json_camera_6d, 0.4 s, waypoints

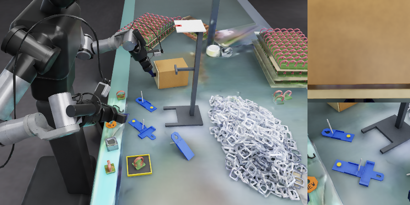R -146 31 1060, 42 -10 90, 88 30 -38, 103. L -1 -165 1628, 50 60 62, 20 62 -76, 9. Camera 962, -1 -78 -63
{"right": {"position": [-0.146, 0.031, 1.060], "rotation": [0.233, -0.950, -0.209, 0.877, 0.298, -0.376], "gripper": 0.103}, "left": {"position": [-0.001, -0.165, 1.628], "rotation": [0.843, -0.503, -0.189, 0.200, 0.620, -0.759], "gripper": 0.009}}

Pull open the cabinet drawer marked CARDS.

{"right": {"position": [-0.146, 0.031, 1.060], "rotation": [0.233, -0.950, -0.210, 0.878, 0.298, -0.375], "gripper": 0.103}, "left": {"position": [-0.015, -0.156, 1.631], "rotation": [0.851, -0.494, -0.179, 0.201, 0.620, -0.758], "gripper": 0.000}}
